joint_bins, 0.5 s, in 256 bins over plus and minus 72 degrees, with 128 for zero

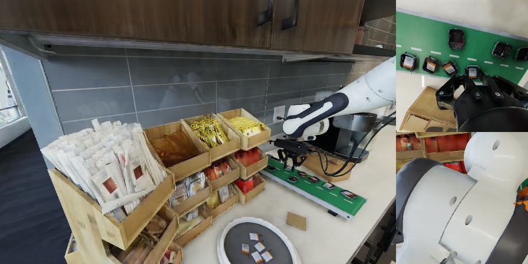R joints -53 24 26 -108 -13 131 59, 550 -310 51, 1 0 -100, 99 17 1, 36. Camera 167 491 528, 81 -49 -32, -53 -85 -4

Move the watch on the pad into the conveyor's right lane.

128 128 128 129 128 125 128 133
